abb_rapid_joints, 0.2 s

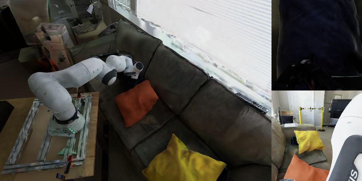R joints 44 93 16 -46 37 152 67, 438 651 302, -15 56 -81, 85 49 18, 67. Camera 363 -429 1353, 6 62 -78, 99 -10 0
MoveAbsJ [43.6,93.0,15.6,-46.5,36.7,152.0,66.6], vmax, fine, tool0;
g_MoveTo 67.3;

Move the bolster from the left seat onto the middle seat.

MoveAbsJ [43.5,92.8,15.5,-47.3,36.8,152.4,66.4], vmax, fine, tool0;
g_MoveTo 26.4;
